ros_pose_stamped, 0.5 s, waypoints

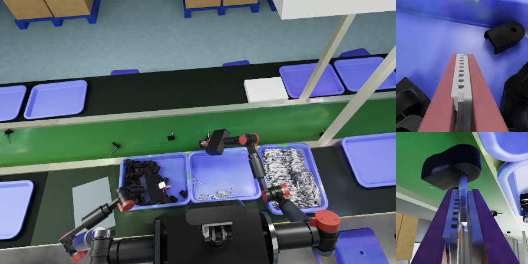R 562 -15 136, 37 63 -68, -89 46 -6, 5. L 344 202 73, 26 -65 -72, -96 -26 -11, 0. Camera -99 41 1347, 52 -2 -85, -8 -100 -3
right_pose: {position: {x: 0.5620, y: -0.0150, z: 0.1358}, orientation: {x: -0.488, y: 0.777, z: 0.185, w: 0.351}}
right_gripper: {position: 0.0046}
left_pose: {position: {x: 0.3444, y: 0.2018, z: 0.0727}, orientation: {x: 0.722, y: -0.581, z: 0.326, w: 0.184}}
left_gripper: {position: 0.0000}

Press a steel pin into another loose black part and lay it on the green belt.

right_pose: {position: {x: 0.6455, y: -0.1362, z: 0.0682}, orientation: {x: -0.349, y: 0.845, z: 0.122, w: 0.386}}
right_gripper: {position: 0.0000}
